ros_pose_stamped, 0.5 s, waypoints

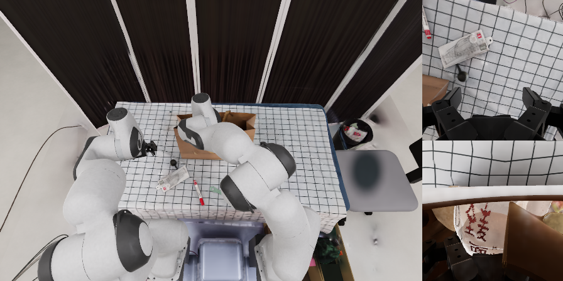R 516 105 147, -1 0 -100, 3 -100 0, 66. L 356 375 244, 1 0 -100, -25 97 0, 85. Camera -95 27 1182, 50 3 -86, 4 -100 -1
right_pose: {position: {x: 0.5164, y: 0.1053, z: 0.1468}, orientation: {x: -1.000, y: -0.014, z: 0.003, w: 0.000}}
right_gripper: {position: 0.0659}
left_pose: {position: {x: 0.3560, y: 0.3750, z: 0.2440}, orientation: {x: -0.126, y: 0.992, z: 0.000, w: 0.003}}
left_gripper: {position: 0.0848}

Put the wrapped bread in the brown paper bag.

right_pose: {position: {x: 0.5168, y: 0.1052, z: 0.1419}, orientation: {x: -1.000, y: -0.015, z: 0.001, w: 0.000}}
right_gripper: {position: 0.0679}
left_pose: {position: {x: 0.3559, y: 0.3751, z: 0.2442}, orientation: {x: -0.126, y: 0.992, z: 0.000, w: 0.004}}
